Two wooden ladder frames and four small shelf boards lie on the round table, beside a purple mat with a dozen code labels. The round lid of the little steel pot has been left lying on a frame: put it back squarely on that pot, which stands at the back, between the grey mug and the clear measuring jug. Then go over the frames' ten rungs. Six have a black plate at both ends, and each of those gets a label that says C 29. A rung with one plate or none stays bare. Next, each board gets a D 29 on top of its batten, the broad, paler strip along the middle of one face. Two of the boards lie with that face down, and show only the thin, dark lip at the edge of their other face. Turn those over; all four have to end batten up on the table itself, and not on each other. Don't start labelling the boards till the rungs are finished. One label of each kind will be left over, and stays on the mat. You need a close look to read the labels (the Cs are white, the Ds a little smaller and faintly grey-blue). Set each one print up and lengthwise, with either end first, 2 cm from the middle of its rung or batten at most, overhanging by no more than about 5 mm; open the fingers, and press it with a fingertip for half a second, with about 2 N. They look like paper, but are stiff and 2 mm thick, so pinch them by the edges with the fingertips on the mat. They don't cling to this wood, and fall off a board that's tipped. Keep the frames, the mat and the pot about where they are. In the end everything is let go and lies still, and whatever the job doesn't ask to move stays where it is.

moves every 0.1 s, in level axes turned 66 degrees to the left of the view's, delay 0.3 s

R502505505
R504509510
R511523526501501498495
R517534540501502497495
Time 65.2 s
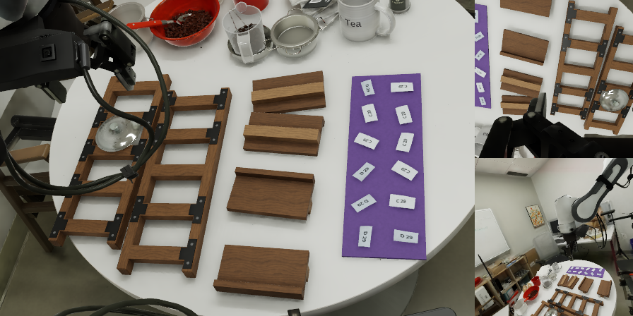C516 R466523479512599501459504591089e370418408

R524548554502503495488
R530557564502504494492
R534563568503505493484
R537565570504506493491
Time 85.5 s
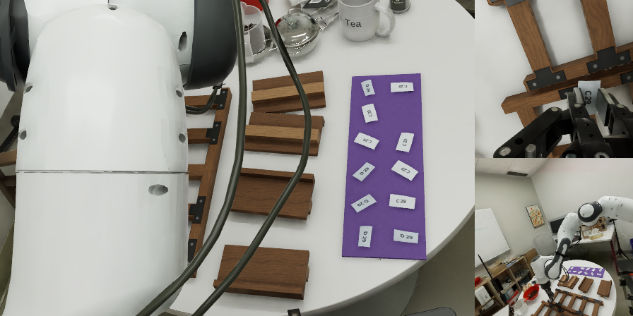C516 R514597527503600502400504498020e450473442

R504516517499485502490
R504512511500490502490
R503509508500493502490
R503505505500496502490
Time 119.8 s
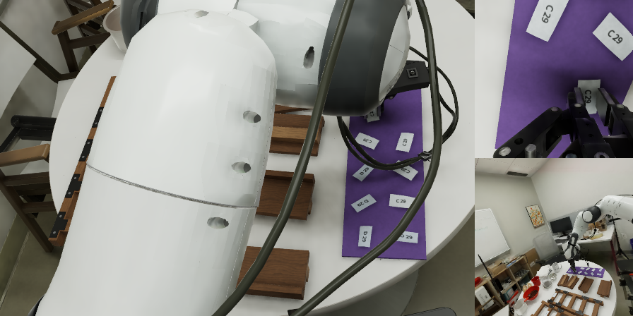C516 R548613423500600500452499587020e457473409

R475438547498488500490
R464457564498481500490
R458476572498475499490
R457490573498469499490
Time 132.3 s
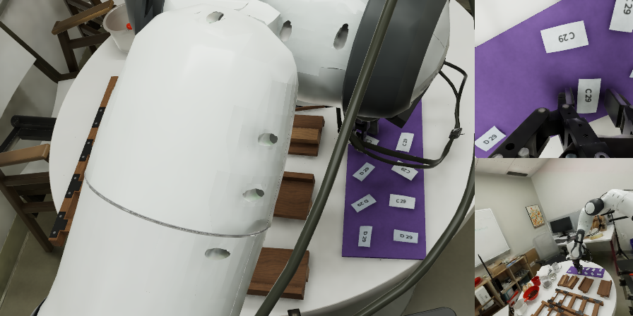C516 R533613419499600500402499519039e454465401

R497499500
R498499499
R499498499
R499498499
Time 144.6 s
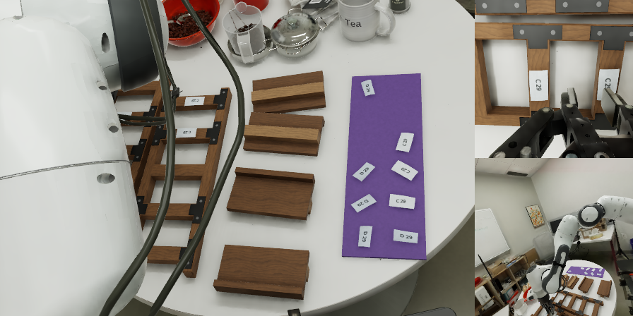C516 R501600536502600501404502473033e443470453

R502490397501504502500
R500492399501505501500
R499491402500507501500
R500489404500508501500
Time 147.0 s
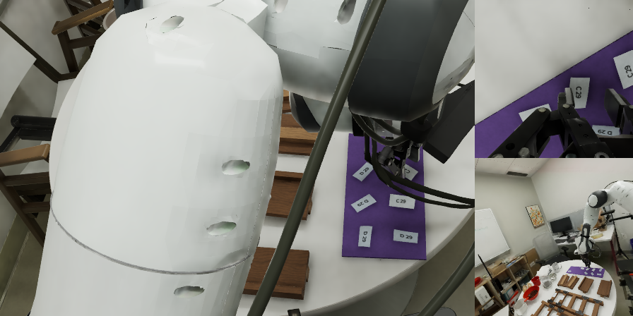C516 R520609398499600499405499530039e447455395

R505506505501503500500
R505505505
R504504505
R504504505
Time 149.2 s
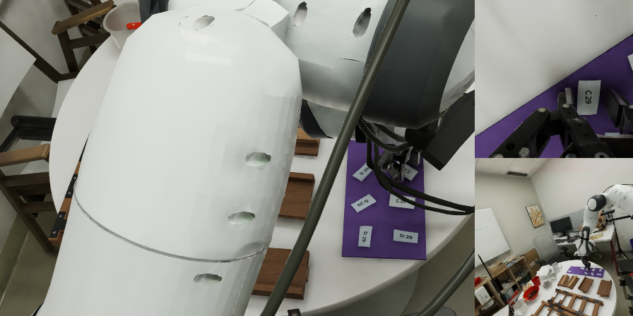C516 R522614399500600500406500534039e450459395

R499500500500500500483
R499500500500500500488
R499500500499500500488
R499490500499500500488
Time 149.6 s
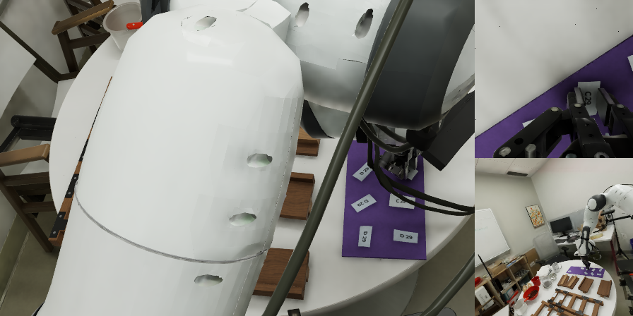C516 R522613399500600500406500534020e449459395

R499481500
R494459509
R488439517499499500490
R472439539499497501490
R457446558499496501490
R444465572499493502490
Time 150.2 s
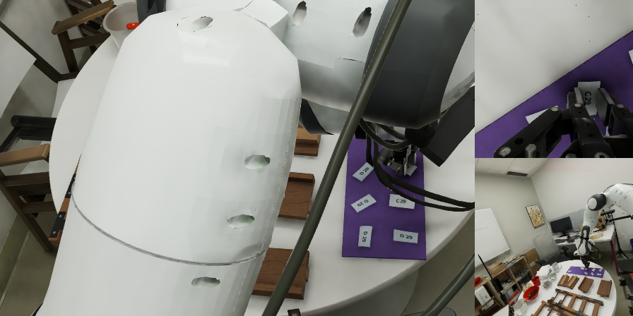C516 R523610400501600501406500534020e448457395

R437480579498491502490
R438489580498489501490
R442492578498487499490
R446493576498485498490
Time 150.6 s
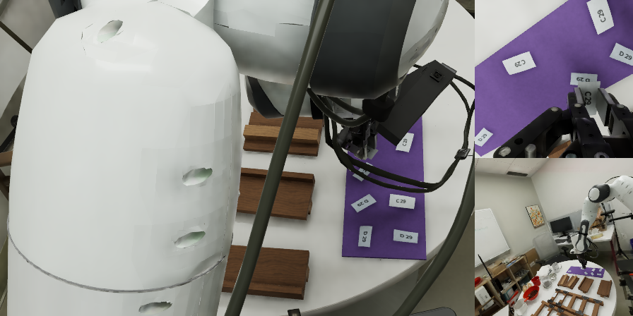C516 R515598417500600501404499529020e442446401

R448492574499484498490
R450493574499483498490
R451494574499482498490
R454495572499482497490
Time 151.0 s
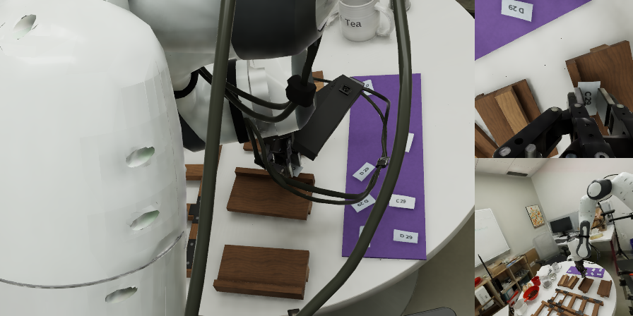C516 R499599443498600501401498516020e438442413

R455495571499482497490
R462497561499483497490
R468501551500484498490
R478506536500486498490
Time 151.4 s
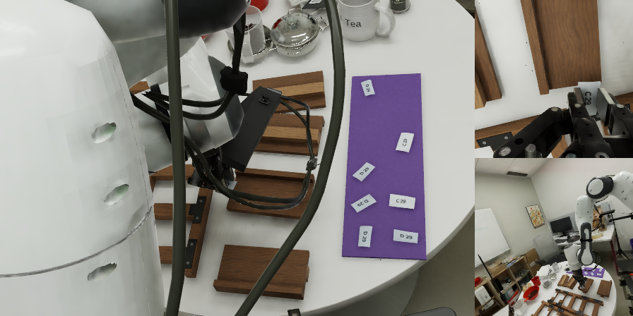C516 R485599468498600500400498497020e436442424

R486511526500487498490
R494514518500490498490
R499515514500492498490
R502514509500495498490
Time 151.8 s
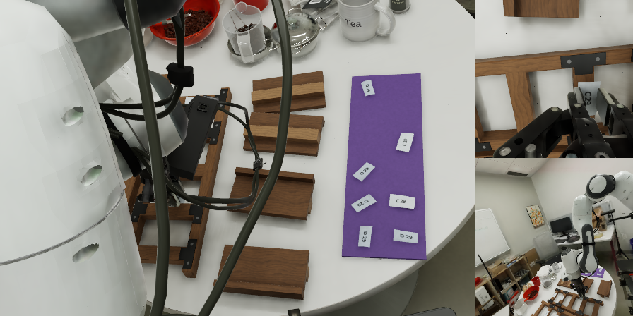C516 R474599484498600500402498480020e434442432

R504513507500496498490
R505510505
R506508504
R506506503
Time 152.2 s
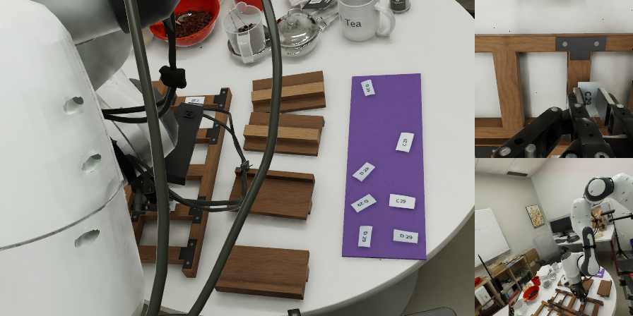C516 R471603488498600500404498473020e435444435

R506505503
R505505502
R505505502
R505504502
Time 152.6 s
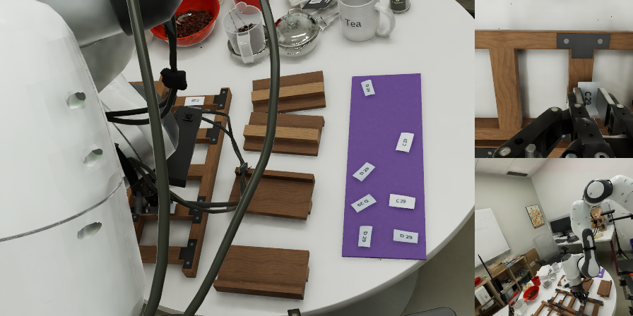C516 R471605489498600500404498472020e436446436

R505503502
R506502502
R506502501
R505501501
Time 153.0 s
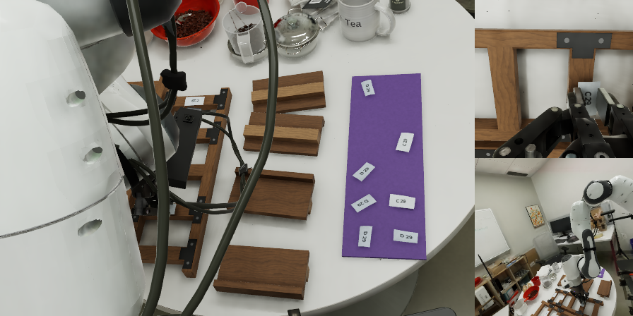C516 R471606489498600500404498471020e436447437

R503501501
hold
hold
hold
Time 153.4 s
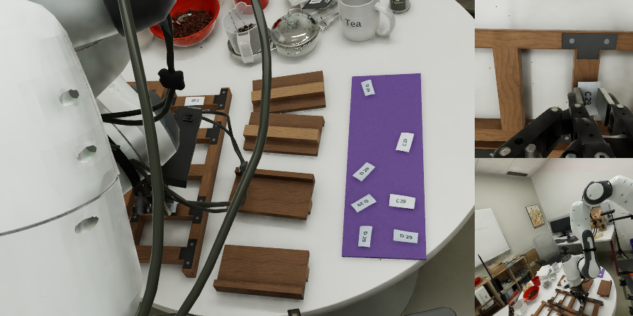C516 R472606489500600500404500471020e436447438

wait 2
R500502501
R500504502
R500504502
R500504502
R500503501
hold
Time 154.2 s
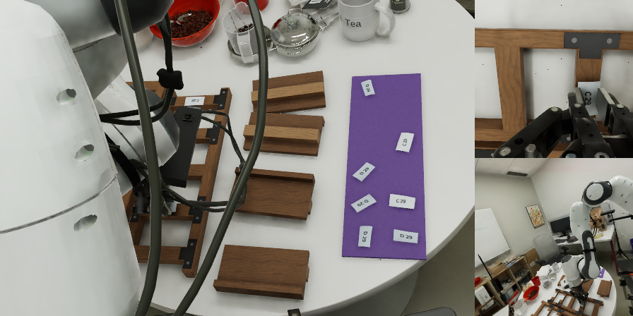C516 R472607489500600500404500471020e436447439

R500501501500500500514
R500500500500500500513
R500499500500500500513
hold
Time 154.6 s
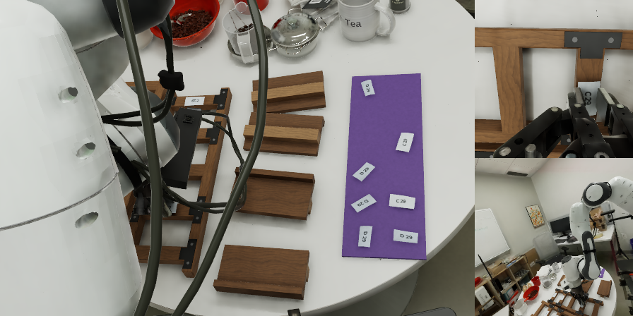C516 R472608490500600500404500471020e437448439

R500496500
R501494500
R506494502
R512494504
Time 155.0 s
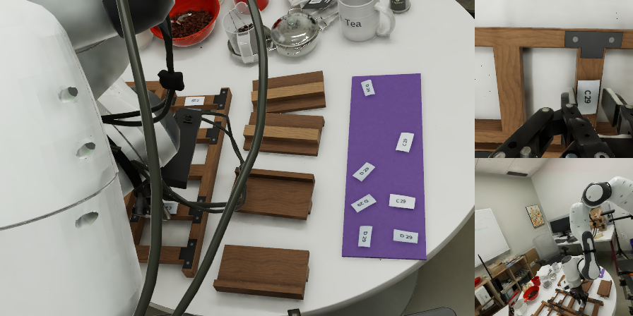C516 R472607490500600500404500471034e437448439

R514495505
R513497504
R508500501
R503503500
R499504498499500503500
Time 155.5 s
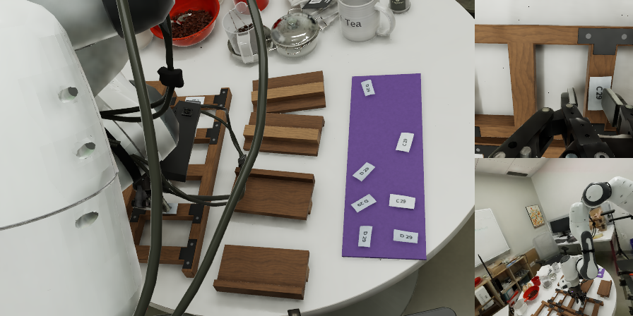C516 R476606492502600500404502472034e437448439

R498504497499500503500
R497504497499500503500
R497503497
R498503497
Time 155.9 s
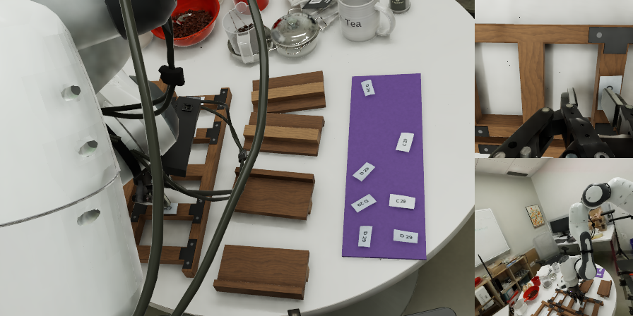C516 R477607492502600500404502472034e437449439

R498503497
R498504497
R499505497
R499505497
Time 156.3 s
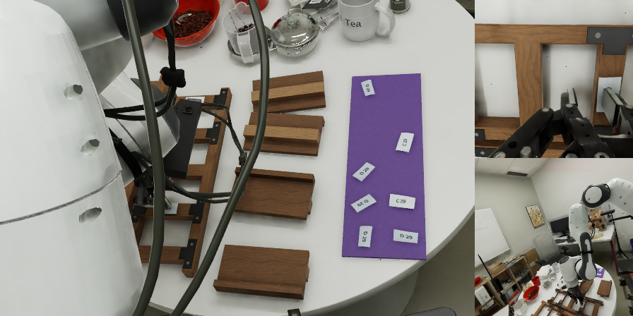C516 R477608492502600500404502472034e438450440

R499505497
R499505497
R499505497
R499503497
R499502497
R499502497
R499502497
R499502497
R499502497
R499502497
R499502497
R499502497
R499502497
R499502497
R499502497
R499502497
R499502497
R499502497
R499497498
R499492499
R499486499
R499480500
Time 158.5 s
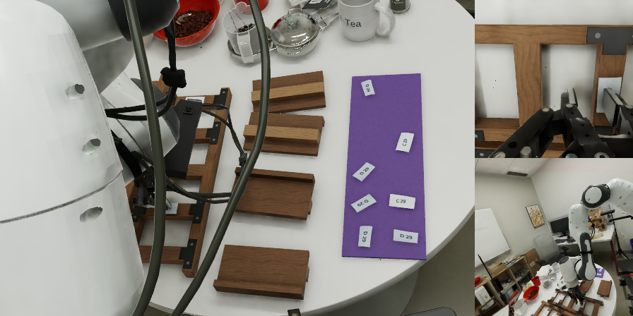C516 R477608492501600500404501472034e438450439

R499470500
R499460500
R506459477
R511462454
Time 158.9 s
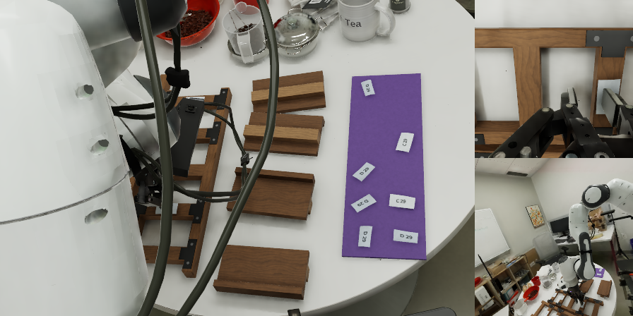C516 R477607491499600499404499473034e439450438

R515471427
R517479411500500499500
R517484406500501499500
R518487407501502498500
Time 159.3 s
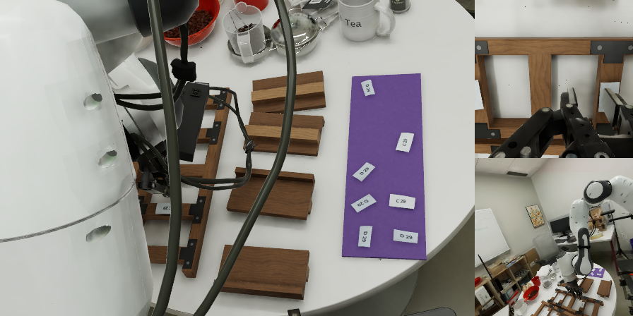C516 R483600484499600499404499473034e438445430

R519489410502502497500
R519490412502502497500
R520489413501503497506
R521487414501504497506
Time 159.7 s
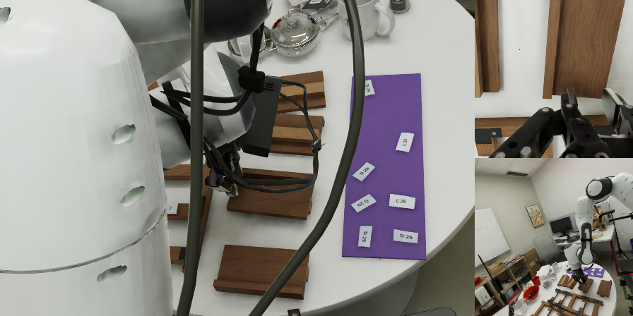C516 R489600458497600498403497475034e438443418

R523486416501504497505
R525486416501504496500
R526494421500503497500
R525504427500503497500
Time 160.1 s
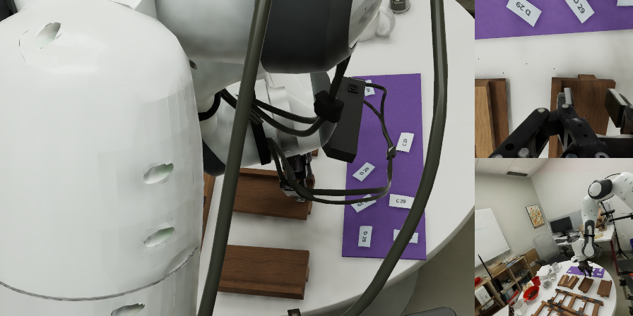C516 R496601430497600499402497480040e438443405

R520516447500503498500
R516527465
R512528484501502499500
R511526494
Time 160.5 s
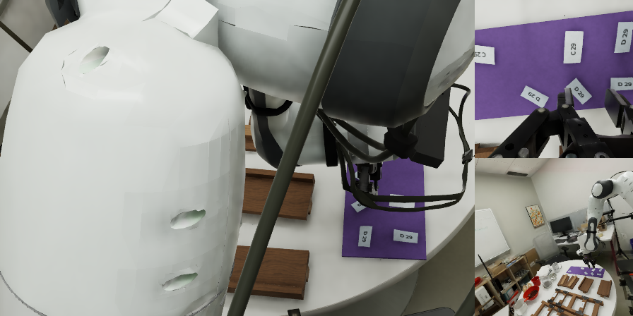C516 R503601401499600499401499486040e438445393

R511518499
R511512500500500497500
R510506500499499496500
R509502500499499496500
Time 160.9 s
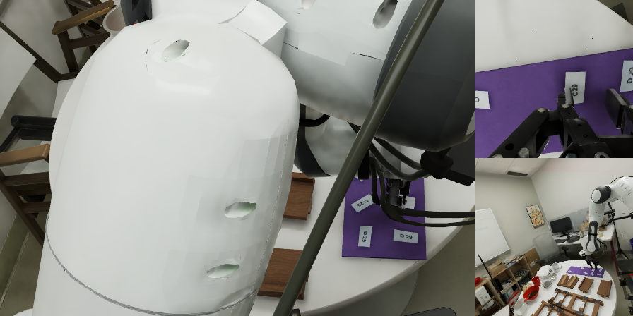C516 R504610396497600500401497489040e442450389

R508500501498498496500
R508498502498498497500
R508499501498498497500
R508499501499498497500
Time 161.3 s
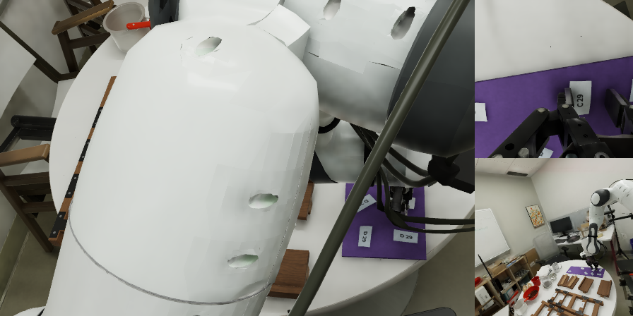C516 R505614396497600501401497490040e444454388

R507499501499498497500
R507499501499498497500
R507499501499498497500
R507499501499498497500
R507499501499498497500
R507499501499498497500
R507499501499498497500
R507499501499498497500
R507499501499498497500
R507499501499498497500
R507499501499498497500
R507499501499498497500
R507499501499498497500
R504499500499498497500
R500498499499498497500
R500493499499498497500
R500488499499498497500
R500484499499498497500
R500480499499498497500
R503483500499498497500
R505487501499498497500
R505491502499498497500
R506495502499498497500
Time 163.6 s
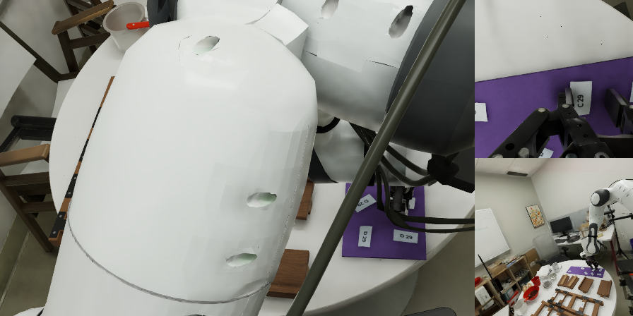C516 R505613395497600501401497489039e444454388

R506496502499498497500
R506498502499498497500
R506499502499498497500
R506499502499498497500
R506499502499498497500
R506499502499498497500
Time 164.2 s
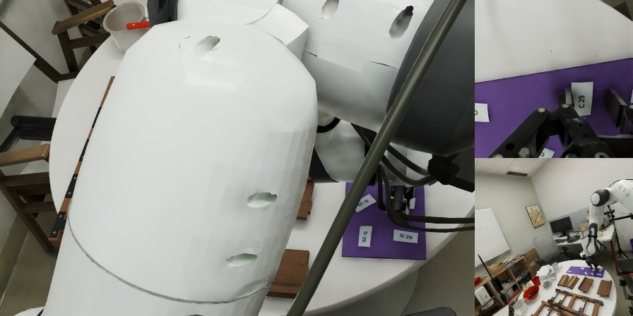C516 R505614395497600501401497489039e444454388

R506499502499498497500
R506499502499498497500
R506499502499498497500
R506499502499498497500
R506499502499498497500
R506499502499498497500
R506499502499498497500
R506499502499498497500
R506499502499499497500
R506499502499499497500
R506499502499499497500
R506499502499499497500
R506499502499499497500
R506500502499499497469
R506500502499499497469
R505500502499499497471
R500501501499499499482
R497500501499499499488
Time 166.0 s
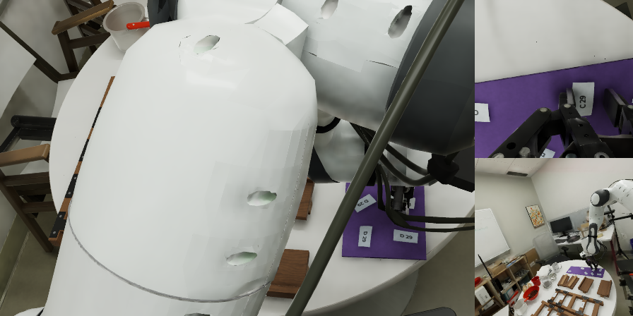C516 R506614395498600501401498489032e445454388

R497500501499499499488
R497491501499499499488
R497481501
R493460511
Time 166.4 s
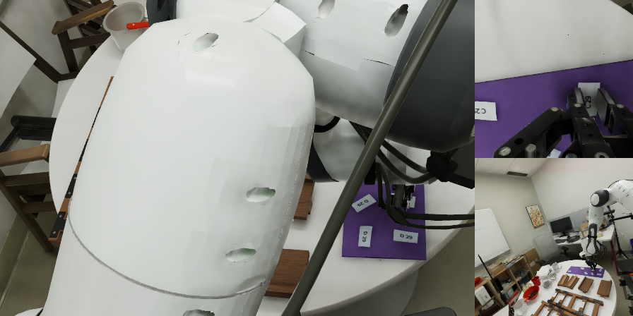C516 R507613395499600500401499489020e444453389

R489439520
R477436545
R463441565
R451458580499501501490
R445473587
R446482588499500501490
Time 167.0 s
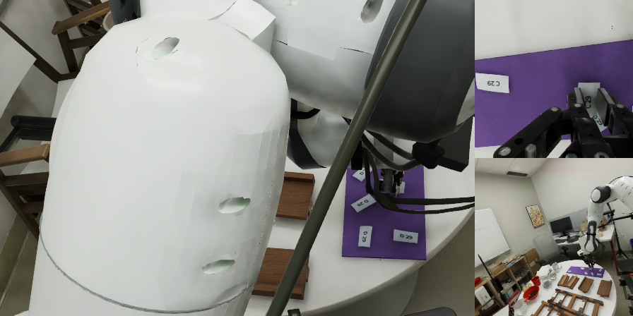C516 R508603405501600501401502486020e441447394

R450486587
R453489583499500499490
R456491581499500498490
R458490580498499498490
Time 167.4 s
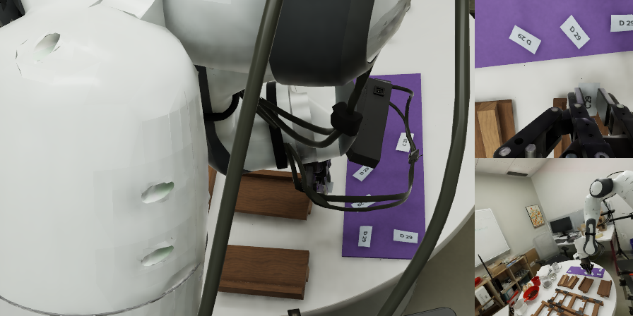C516 R495600429499600501401499484020e437441404

R459489579498499497490
R461488579498498497490
R462488578499498497490
R465488579499498497490
